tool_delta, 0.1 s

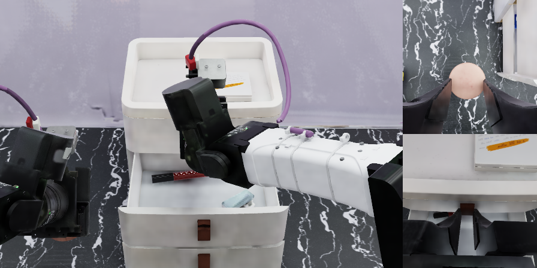R 5 541 703, -2 36 93, 100 -1 2, 20. L -212 604 570, -1 65 76, 100 0 1, 53. Camera 737, 0 60 80, 100 -1 0

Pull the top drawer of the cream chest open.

R486504471496500500493 L500500500500500500495
